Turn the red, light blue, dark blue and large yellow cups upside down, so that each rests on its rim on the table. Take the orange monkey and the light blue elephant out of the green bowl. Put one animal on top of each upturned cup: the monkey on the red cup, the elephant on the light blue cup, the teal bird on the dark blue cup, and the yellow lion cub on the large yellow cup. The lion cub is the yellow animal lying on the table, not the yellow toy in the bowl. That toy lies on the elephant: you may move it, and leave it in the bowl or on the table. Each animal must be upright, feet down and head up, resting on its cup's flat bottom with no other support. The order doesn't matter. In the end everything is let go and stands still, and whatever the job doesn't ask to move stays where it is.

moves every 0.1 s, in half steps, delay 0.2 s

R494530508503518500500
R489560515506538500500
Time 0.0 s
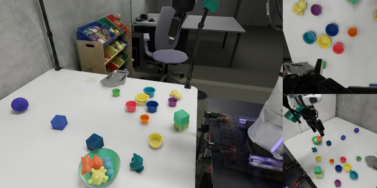C534 R528554417490596528466523409088e642468352

R479604527511564500500
R470636538514584501500
R464658544517594501500
R459666546518598502500
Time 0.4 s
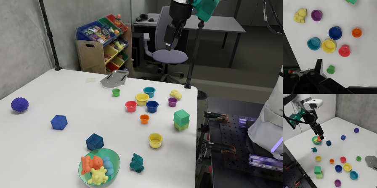C534 R528562418496595532448525419088e636467353

R454662548521596505460
R455616539515570508460
R449616539517570509460
R452616542524574511461
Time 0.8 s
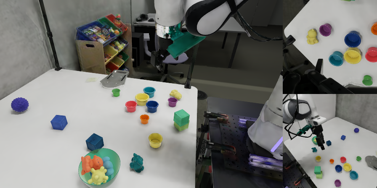C534 R526585423513591539417531454082e614464361

R459592535521560508471
R460610537525566507480
R460624539532574508488
R457642545541584512500
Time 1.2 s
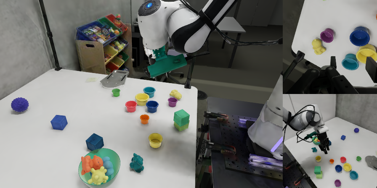C534 R521603427523588543405529492041e593469376

R452660545548588513500
R450668546553588513500
R454668553553584513500
R458664555555578512500
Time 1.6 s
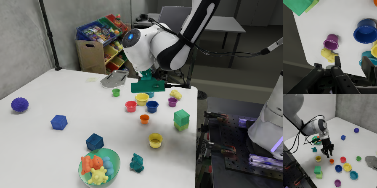C534 R518620431534582546408520532038e577479387

R475632558541556509500
R489600556528534504500
R494556544518518502500e456562500
R493518534511508500500e478530493
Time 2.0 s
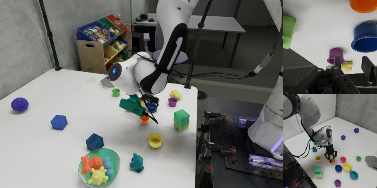C534 R515645437548573548426504567038e557499393

R488496519508502500500
R486490508
R489492502
R494494503
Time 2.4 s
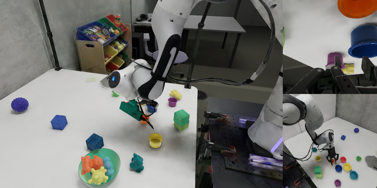C534 R516648441550571549428502570038e553505393

R497496503
hold
hold
hold
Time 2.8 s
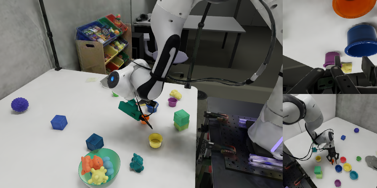C534 R514648441549571551428500569038e553505392

hold
hold
hold
hold
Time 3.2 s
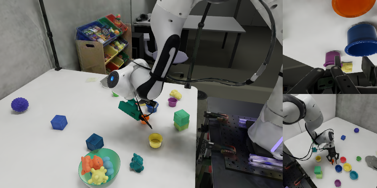C534 R514648441549571550429500570038e552505392

hold
R508516509
R518530519
R524546529
R527558535500502500500e483536505
R521560535e480536502
R517556533
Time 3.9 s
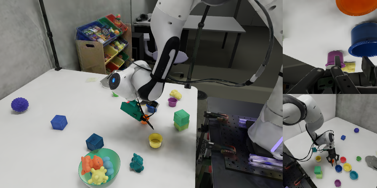C534 R518650443552570550429501571038e552507393

R509544522
R502534514
R497522508497498506500e491510490
R493514504497498506500e492504488
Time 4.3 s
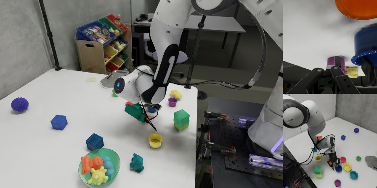C534 R522657448553569550430502572038e549512393

R493508501
R493508498497496503500
R494508497497496503462
R496508498497496503462
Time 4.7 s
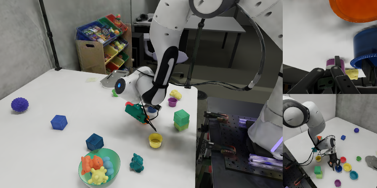C534 R522658449552569550431500572038e548513392

R499508501496496501464
R500506500496498501474
R503502500497498500483
R503502497497498500490
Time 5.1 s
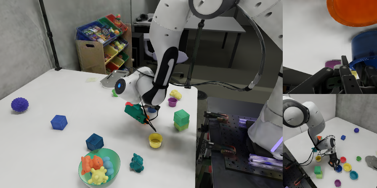C534 R521659449551570550430500571014e548513392

R503502497497500500490
R503500497499500501490
R503500497
R503500497
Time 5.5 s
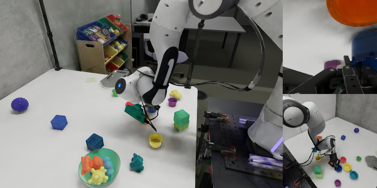C534 R521659449551570550429500571011e548513392

R503500497
R503500497
R503472497
R503444497496500501490
R507414496477498513490
R510390496459496527490
R520390498439494540490e634352548
R531396496427492548490e657358564
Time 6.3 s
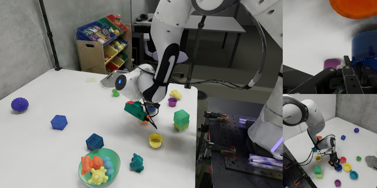C534 R520656449548574547428502570011e552508393

R540422493424488554490
R542446486423486555490
R538468482423486558490
R531480480424484559490
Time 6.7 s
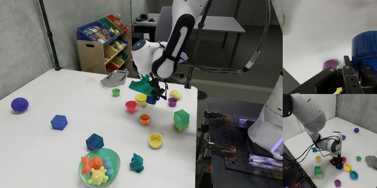C534 R522645450525595516424509565011e570493403

R521504481425484564490
R512526483428484566490
R502556482435486560490
R491578481440488553490
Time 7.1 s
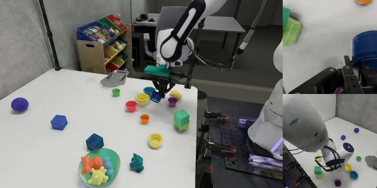C534 R529643450492597475417508555011e595493421

R472582485458492537490
R461578487472496523490e517612566
R458556487482498513490e491578538
R462534489488498505490
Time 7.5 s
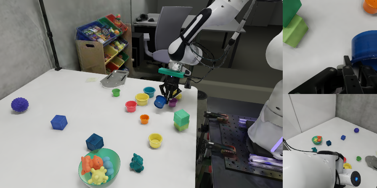C534 R533656449474585455414501550011e609506435

R473512498494496500490
R483500502
R489494502
R493494501
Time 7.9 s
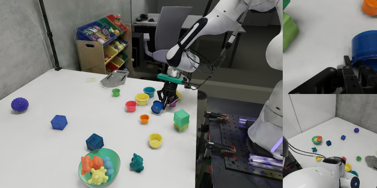C534 R529661447472583452413499550011e609514439

R497494500496498498528
R497496497494498497528
R497496497494498497527
R497496497496498498519
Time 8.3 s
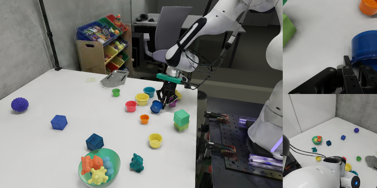C534 R528660448472583452413499550015e608514439

R499498499499500499511
hold
hold
hold
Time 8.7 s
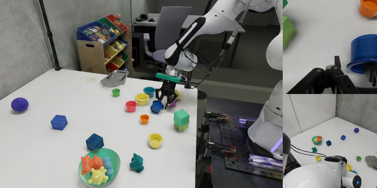C534 R528660447473582450413501549039e607514439

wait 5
R508476514503500497500
R516452529507500496500
R517430536517500489540
R517414536526500484540
R504418516539500475540
R490428495549498468539
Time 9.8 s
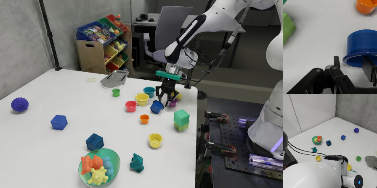C534 R528656451473585454413500550045e606510437

R481440482561498463530
R475446476564498463522
R475450479567498463513
R478454482566498466505
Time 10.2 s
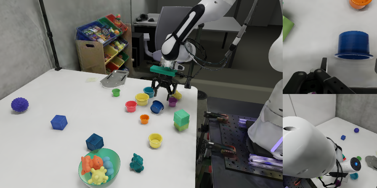C534 R525648452487595472413502550079e596498426

R482464487565498470500
R484476485563500471500
R487496482562500473500
R488512481559498473500
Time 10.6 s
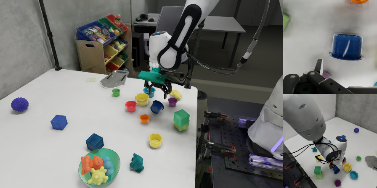C534 R520643450507600505413504550088e577489407

R492528480558498471500
R492542483558498468500e393564384
R488552490559498467500e390586387
R483558494561496466500
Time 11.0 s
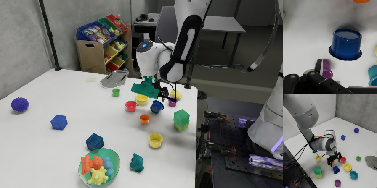C534 R519643445522592534414502551088e563490388

R482556498556494470500
R481554504552494474500
R485542514536494483500
R489530521522494488500
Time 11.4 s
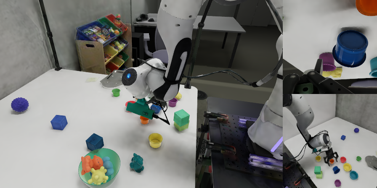C534 R518648440536574557415502552088e550500372

R493518525510494493500
R496510525504496496500
R499506520
R501508513
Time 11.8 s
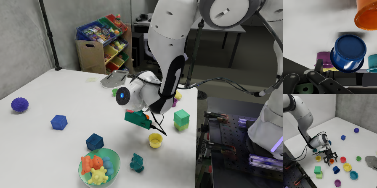C534 R516652440540565565414500552088e545509366

R501510507
R503512503
R501510499
R499508496
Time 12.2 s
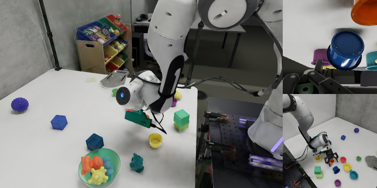C534 R516651443539564566414500551088e544510366

R497504494
R499500496
hold
hold
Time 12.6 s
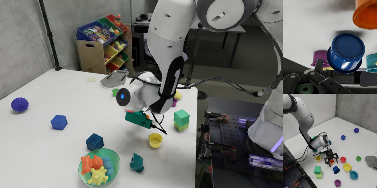C534 R516653442539564566413501550088e544510367

hold
R511516515500504503500
R520534531500508503500
R529550544500510503500
R531562551498510504500
R521558543498508504500e478556509
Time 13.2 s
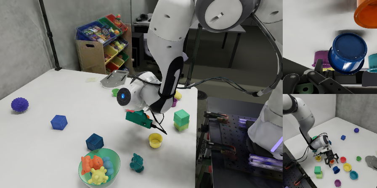C534 R518654444541564566415501552088e544512368

R513548534e482550495
R502530520
R494516508
R490504501500498500460
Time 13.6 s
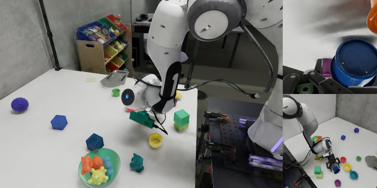C534 R523661451543564563417500556088e542517372

R490500501500498500460
R493498501500498500460
R497500503499498499460
R501502501499498499460
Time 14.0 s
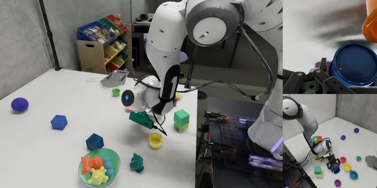C534 R521662451542564564417499556068e541519371

R504502502499500499460
R504502502499500499460
R503502500499500499460
hold
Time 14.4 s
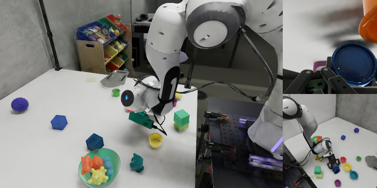C534 R521662451542564564417499556061e540520369

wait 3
R501474499
R499444499497500503490
R482398489480500513490
R466354477462500524490
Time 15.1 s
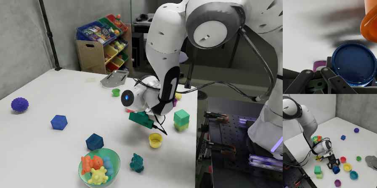C534 R521662452542564564417500555061e542517370

R448328461441502536490
R440314449425502545490
R421342435416500550490
R404374425413496553490
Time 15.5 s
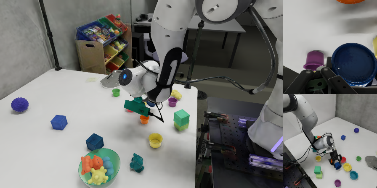C534 R513648451535578552417501555061e548505375

R385420413416494553490
R368460407419494553490
R358490408420494552490
R351506415420494552490
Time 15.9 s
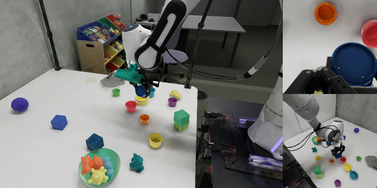C534 R497630442510599511416503555061e566488391

R360540428420494549490
R369568438420494546490
R383608447422496545490
R391636453422496545490
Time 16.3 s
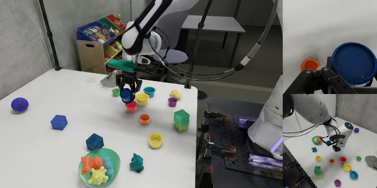C534 R478630429483594471415501552061e570495406

R408636460435498538490e479726598
R421624470445500532490e479712563
R439600478465500521490
R451576482478498512490
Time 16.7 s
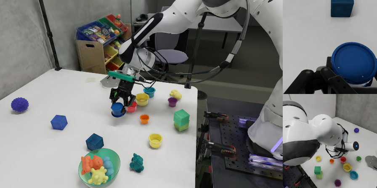C534 R466652423465571439414500550061e568523424

R462546486487498507490
R469526487491496502490
R476506486494496500490
R485504487
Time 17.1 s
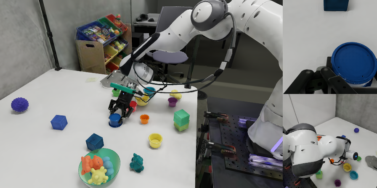C534 R462663423460565435414499551061e567540427

R491504484
R492504483
R495504483
R495504483497496497490
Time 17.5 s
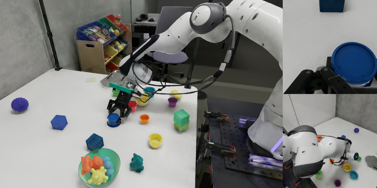C534 R460664423459563434414499551061e566542427

R498504483499496496527
R500504489499498496527
R503504492499498496527
R504502496499498496522
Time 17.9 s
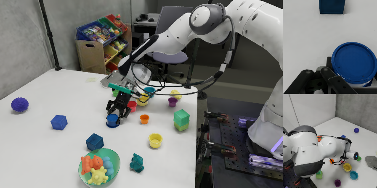C534 R459664422460563433414499551064e565543427

R504498502500498497513
R504494504500500497505
R504494504
R504496502
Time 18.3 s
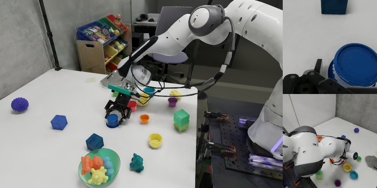C534 R459665421461563433413499550088e565544426

R504496499
R503496500
R503496500
R503496500
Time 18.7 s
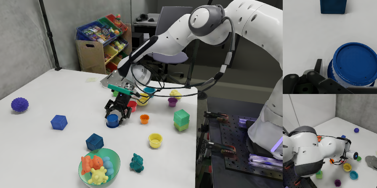C534 R459665421461563433414500550088e565544426

R503496500
R509472513
R519448526
R536412554503500497500
R552386574504500496500
R571382595510498493460
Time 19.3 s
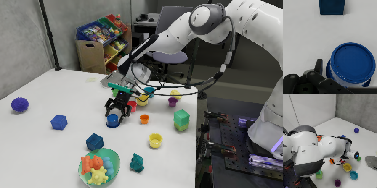C534 R459662423461563433414500550088e566541427

R584388605513498491460
R595424614515498489460
R597456620515500489461
R598486624513500491470
